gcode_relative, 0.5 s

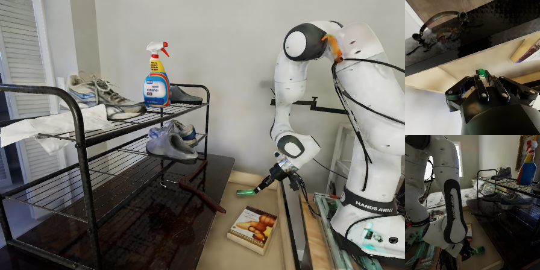R 319 -226 -70, 59 3 -81, 20 96 18, 23. Camera 287 674 436, 33 -90 -27, -93 -36 5

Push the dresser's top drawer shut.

G91 G1 X-2.6 Y-0.7 Z14.3 A0.0 B-0.3 C0.0 S44.5
